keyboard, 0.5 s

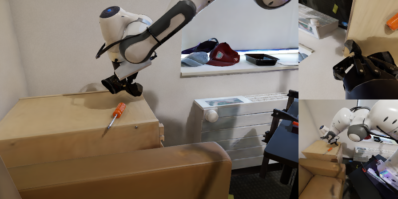R -95 287 929, 9 86 50, -85 33 -42, 14. Camera 341, 0 35 94, 100 1 0

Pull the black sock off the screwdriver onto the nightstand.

> d3 f12 w8 x14
